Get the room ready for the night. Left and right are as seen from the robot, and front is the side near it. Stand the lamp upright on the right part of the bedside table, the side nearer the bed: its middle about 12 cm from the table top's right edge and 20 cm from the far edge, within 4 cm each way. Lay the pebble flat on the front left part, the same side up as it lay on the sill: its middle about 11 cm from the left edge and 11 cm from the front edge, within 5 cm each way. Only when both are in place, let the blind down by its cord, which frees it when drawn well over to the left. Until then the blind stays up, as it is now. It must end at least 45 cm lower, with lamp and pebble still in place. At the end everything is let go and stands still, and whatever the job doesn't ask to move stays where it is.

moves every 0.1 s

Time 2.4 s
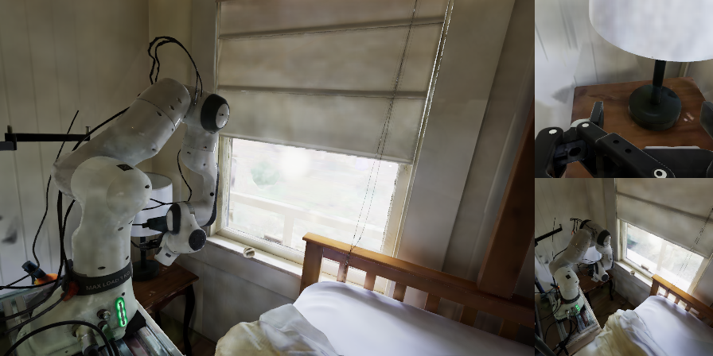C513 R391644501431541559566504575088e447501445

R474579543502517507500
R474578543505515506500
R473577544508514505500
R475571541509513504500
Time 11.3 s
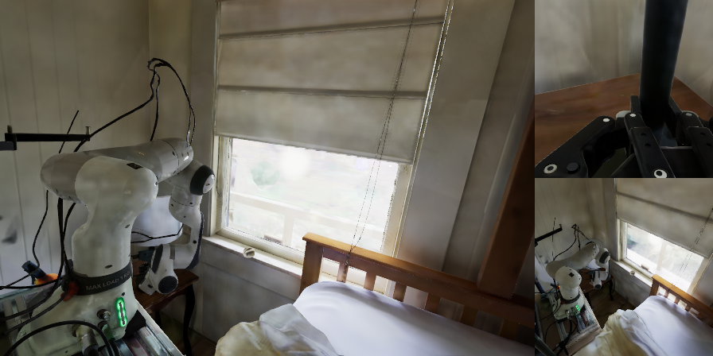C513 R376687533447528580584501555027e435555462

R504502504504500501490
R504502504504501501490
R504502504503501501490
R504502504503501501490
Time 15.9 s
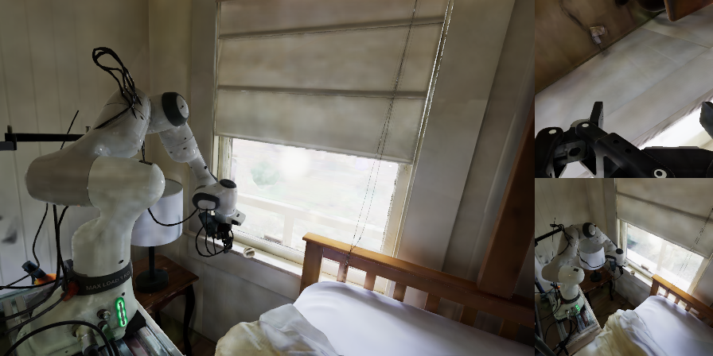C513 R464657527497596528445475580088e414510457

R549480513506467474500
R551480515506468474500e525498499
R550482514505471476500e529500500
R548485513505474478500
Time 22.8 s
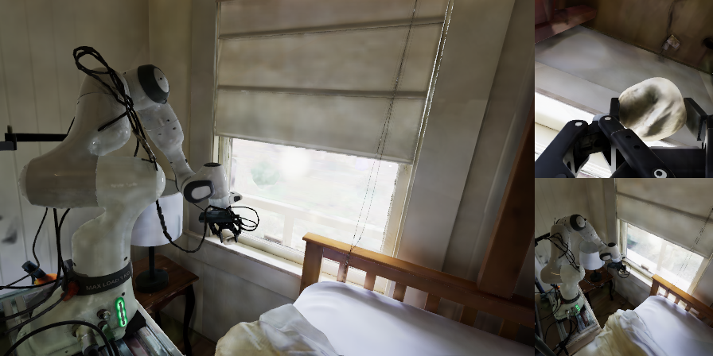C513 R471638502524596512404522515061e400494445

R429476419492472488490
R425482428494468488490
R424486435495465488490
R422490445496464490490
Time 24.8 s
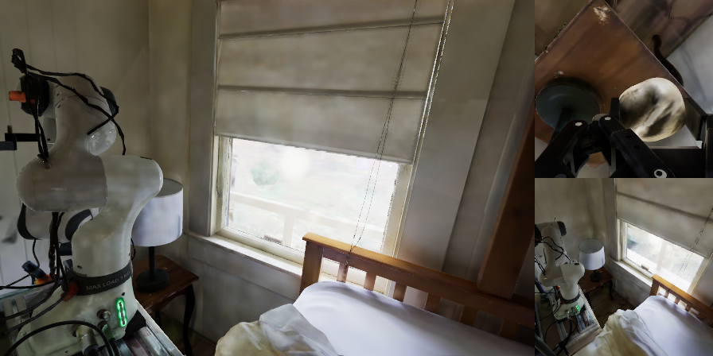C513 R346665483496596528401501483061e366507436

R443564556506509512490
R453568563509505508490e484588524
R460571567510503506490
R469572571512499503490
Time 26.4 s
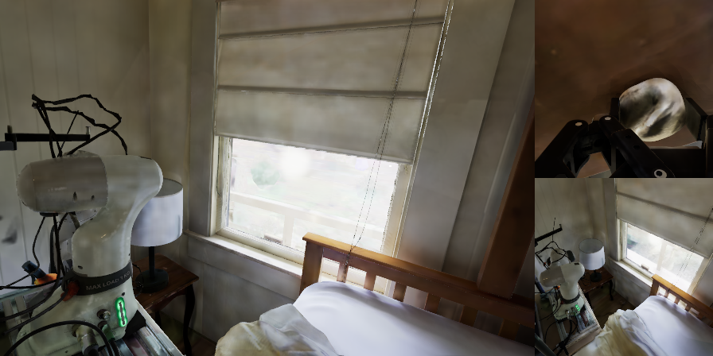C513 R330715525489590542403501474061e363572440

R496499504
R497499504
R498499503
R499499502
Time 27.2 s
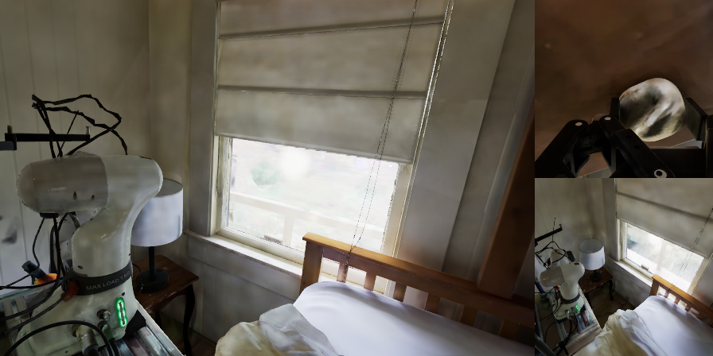C513 R330715526489590542404500474061e364573439

R500500500500500500527
R500500500500500500527
R501500500500500500520
R501500499500500500512
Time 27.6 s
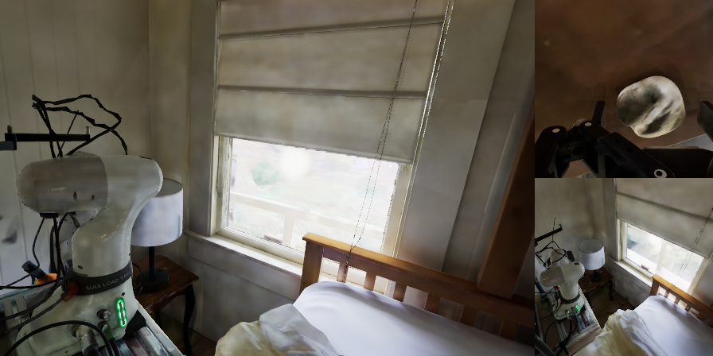C513 R329715526489590542404500474087e364573439

hold
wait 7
R499490495500502501500
R498481490501504502500
R496462479500507504500
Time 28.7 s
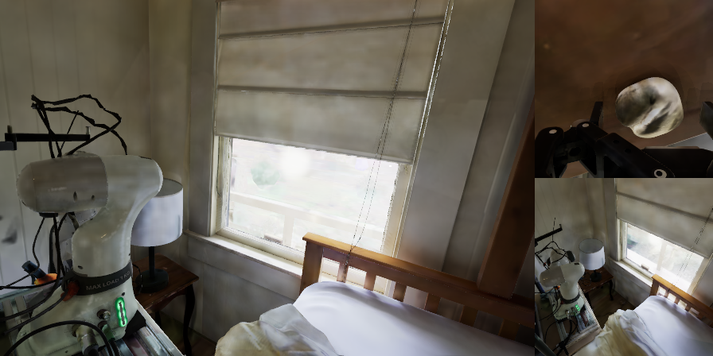C513 R329714525488590543403500474088e363573439

R496446468499509505500
R499428451495510506500
R503416437491510505500
R513408426487509504500
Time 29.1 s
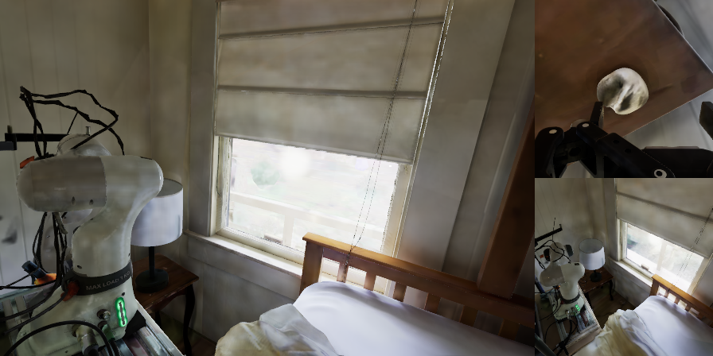C513 R326702517486588545402493484088e361557443

R522405419484507503500
R537407413483505500500
R551412408484503498500e532377490
R567417411486502495500
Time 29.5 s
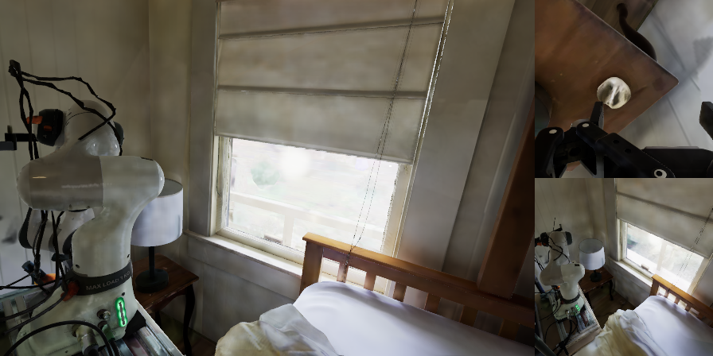C513 R329676495485593533401487492088e367524445

R574421416489502494500
R582427427491504493500
R587431437493506493500
R595440450494510493500
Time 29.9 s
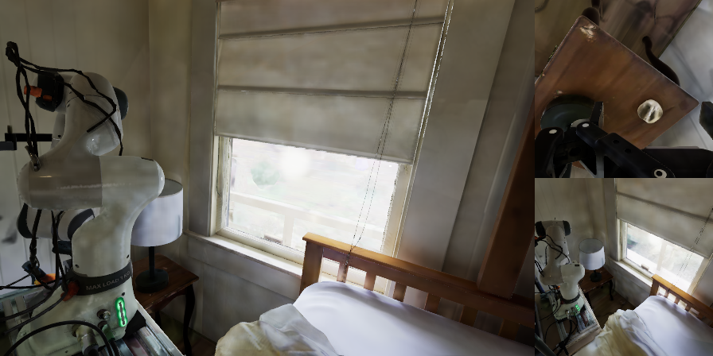C513 R348661476492596526400493496088e374502439

R598448459495513494500
R601456470495517495500
R602462478495519496500
R603468489496522497500
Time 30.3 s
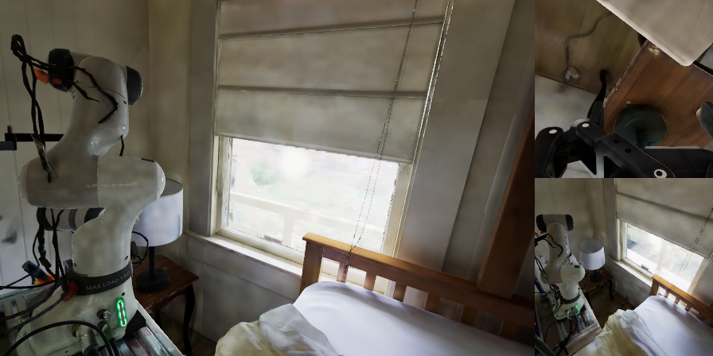C513 R382650465505598520401502513088e388488435

R602472496496524499500
R600475502497525501500
R598477507497525503500
R597477510499524505500
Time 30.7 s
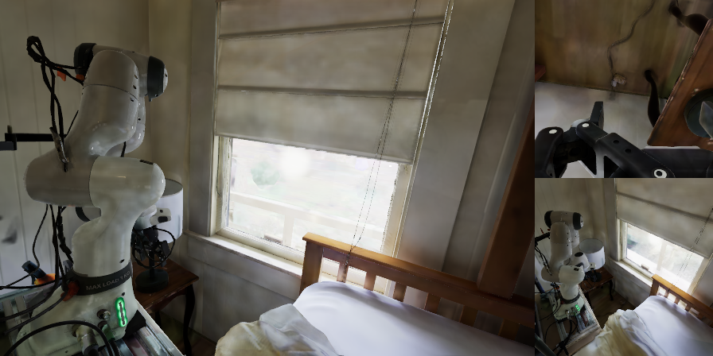C513 R414645464512598515408505538088e406482434

R597477512500523506500
R597476512502521506500
R598475511504519505500
R598472511506516503500
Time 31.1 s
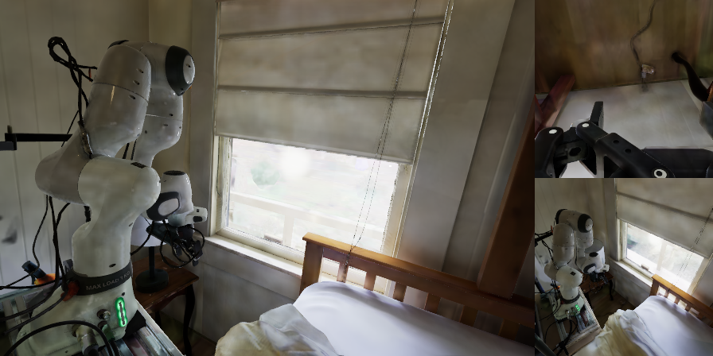C513 R440642465511599513418502557088e424478430

R599471511507514502500
R600468510508511500500
R601465510508509498500
R600461509509507496500
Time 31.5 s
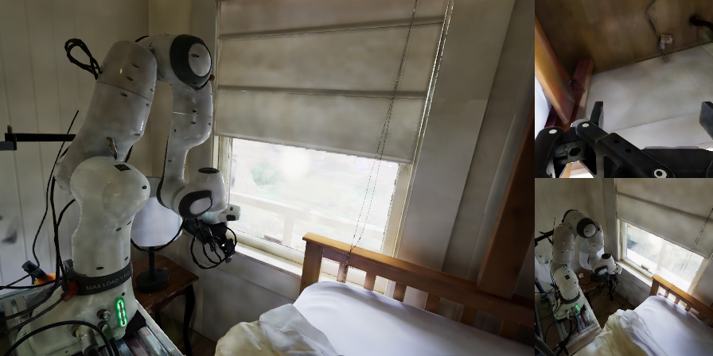C513 R475634466514597519429496570088e441475418

R598459509509505494500
R596455507509503492500
R597453504509502490500
R596451502509501489500
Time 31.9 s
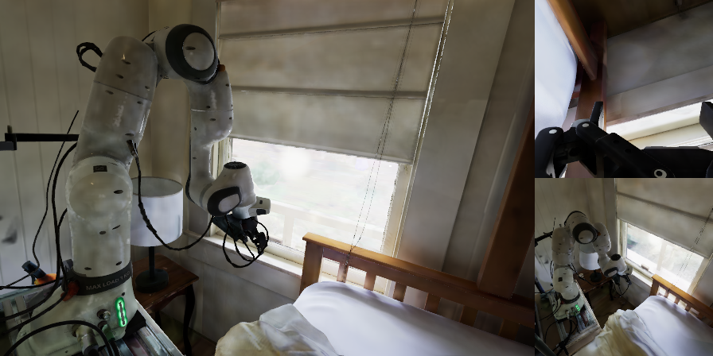C513 R503623466524593528433495574088e449474407

R596449499508501488500
R596446497508501487500
R595444495507501486500
R594441494507501486500
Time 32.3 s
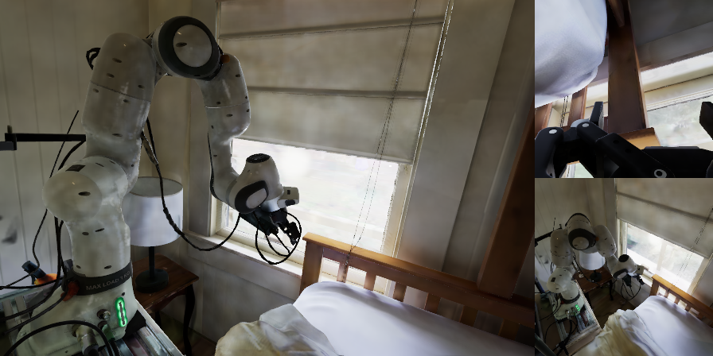C513 R531608464537586535435497576088e453473397

R593441494507501486500
R592440493508501486500
R591441493509501486500
R583446493509500488500
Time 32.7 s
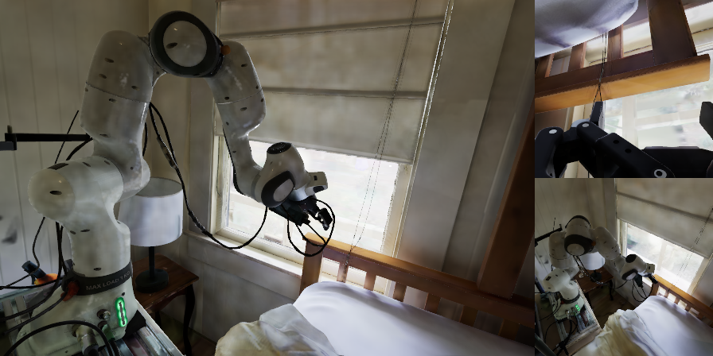C513 R554592460549578540437500578088e456474389

R576450494509500489500
R562459496507499491500
R551467498506499493500
R533478501504499496500
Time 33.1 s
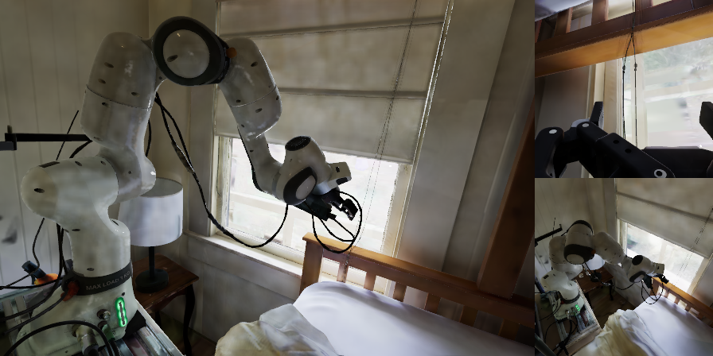C513 R573579457557568545439500579088e461477380

R520487502502499498500
R512492502
R508494502
R507494501
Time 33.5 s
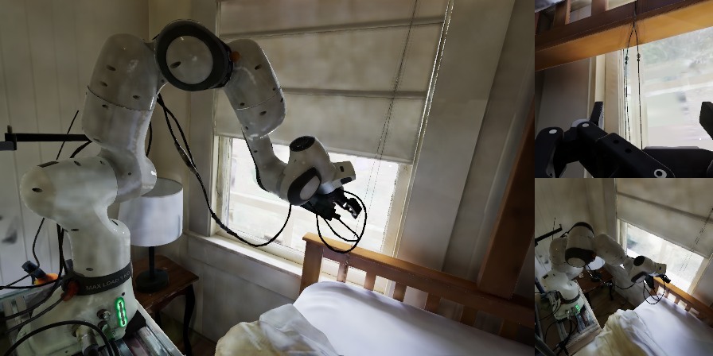C513 R575578458558567547439498579088e463478379

R508494499
R507495499
R505497498
R502499499
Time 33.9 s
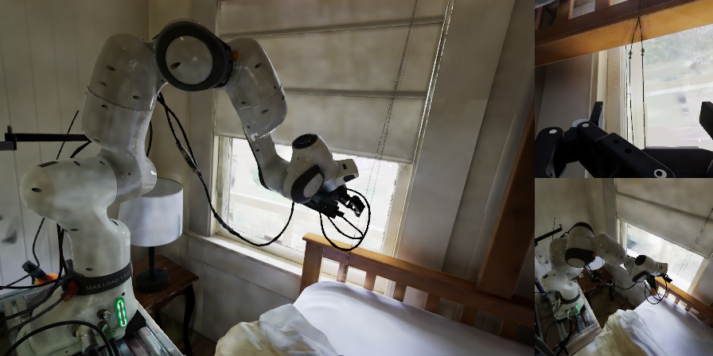C513 R577576457558567546438500578088e463479378

hold
hold
hold
hold
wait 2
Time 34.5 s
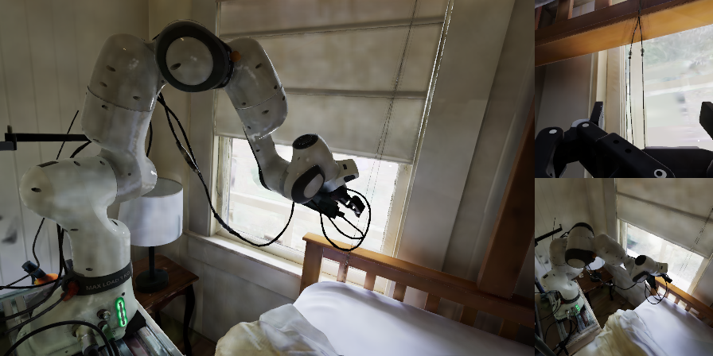C513 R577577457558567546438500578088e464479378

R507502505500500500467
R515504511500500500467
R528509521500500500469
R539513530500500500479
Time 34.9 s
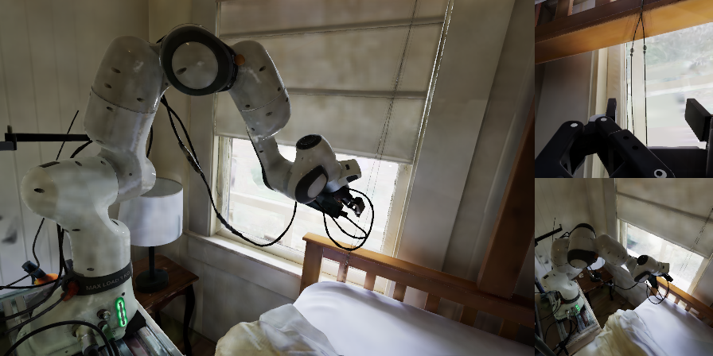C513 R580577459558567546437500578067e465480379

R547516536501500500489
R551517538
R545516532
R539514526
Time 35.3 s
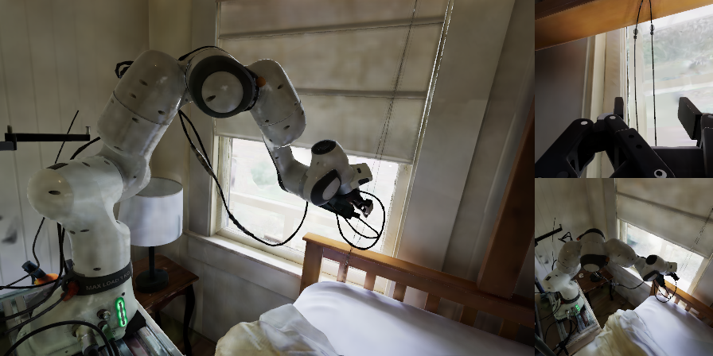C513 R593581469557567547437500577055e475489385

R526510517
R517507510
R509504505
R505503503
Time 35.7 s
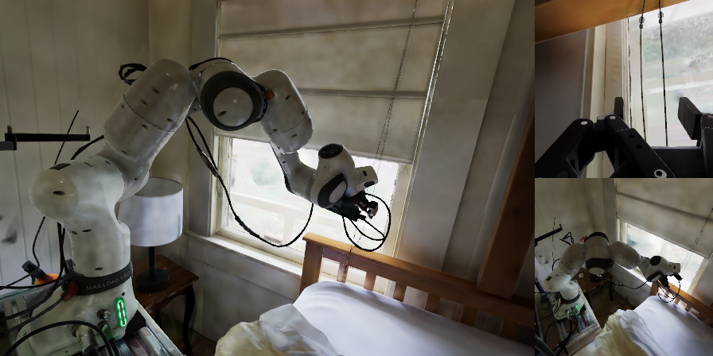C513 R597582471558567547437499577055e479493387

R503502502
R502503502
R501503502
R500502502
